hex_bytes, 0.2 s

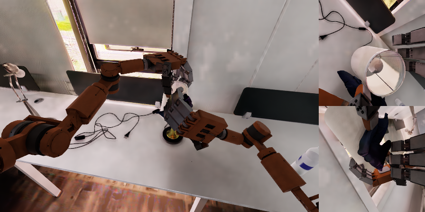R 93 461 494, -8 21 98, 22 96 -18, 65, tips -132 -48 136, -166 -121 132, -143 -150 130, -119 -175 117. L 60 414 595, -9 97 -22, 22 24 94, 80, tips -128 41 142, -187 154 120, -156 178 123, -114 188 116. Base. Camera 786, 0 66 75, 100 0 0

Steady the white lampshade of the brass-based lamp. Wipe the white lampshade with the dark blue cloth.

7FC80B82780080080064B80381080D7C07D07FA7C07CC7FA7C37CB7F8800800800800800800599800800800800800800800800800800800800800800800
